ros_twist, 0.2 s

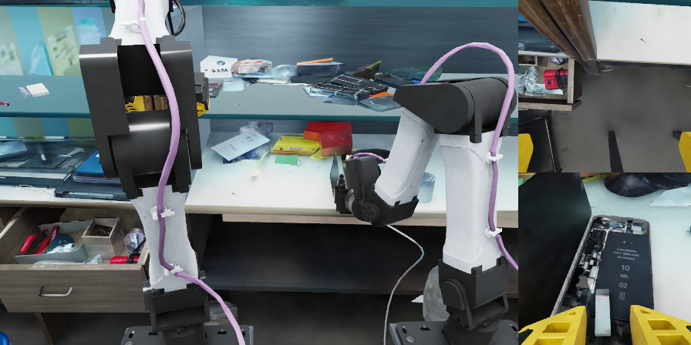R 395 -133 19, 90 -12 -42, -12 -99 1, 25. L 274 263 288, 45 -1 -89, 1 -100 1, 93. Camera -370 113 510, 88 -2 -48, -2 -100 0

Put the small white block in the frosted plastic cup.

right_twist: {linear: {x: 0.000, y: 0.000, z: 0.000}, angular: {x: 0.00, y: 0.00, z: 0.00}}
right_gripper: {position: 0.020}
left_twist: {linear: {x: 0.000, y: 0.000, z: 0.000}, angular: {x: 0.00, y: 0.00, z: 0.00}}
left_gripper: {position: 0.093}
